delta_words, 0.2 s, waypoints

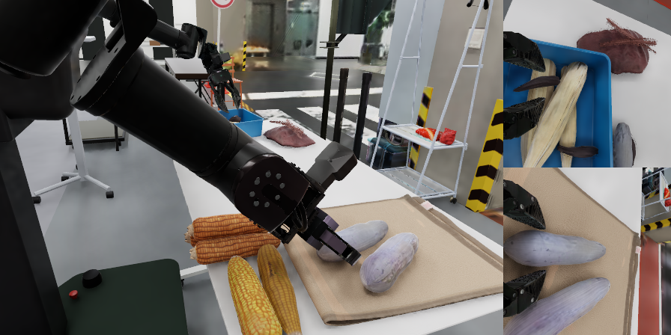R 173 405 548, 55 69 47, 56 11 -82, 65. L -78 336 1388, 38 89 -26, -83 21 -51, 42. Camera 426, 0 40 92, 100 0 0

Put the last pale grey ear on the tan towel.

R left 2 down 1 away 1 tipaway 1 open 9 L down 1 near 1 tipaway 0 open 1
